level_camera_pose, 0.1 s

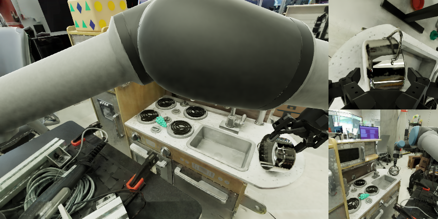R 378 406 387, -40 91 9, -89 -41 20, 85. Camera 514, -3 54 84, 100 5 0
R594602347460591509411459520085

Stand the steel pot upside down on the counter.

R594601347460591509411459520045
